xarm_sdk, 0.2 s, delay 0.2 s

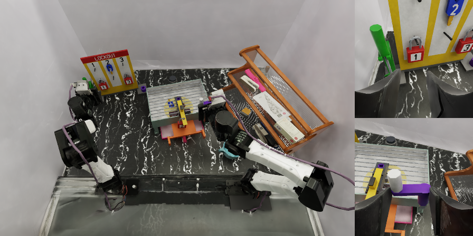R 292 -106 274, 96 26 -9, 27 -96 8, 57. L 441 448 175, 100 5 -6, 5 -100 3, 40. Camera -192 2 962, 51 2 -86, 1 -100 -2
right.set_servo_cartesian([292.2, -106.2, 274.0, 140.1, -83.2, 55.2])
right.set_gripper_position(527)
left.set_servo_cartesian([441.1, 447.9, 174.9, 153.8, -86.1, 29.1])
left.set_gripper_position(370)

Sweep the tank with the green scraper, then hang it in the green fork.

right.set_servo_cartesian([302.7, -40.0, 276.8, 120.0, -88.4, 74.5])
right.set_gripper_position(150)
left.set_servo_cartesian([420.0, 390.4, 186.1, 170.3, -88.0, -2.4])
left.set_gripper_position(369)
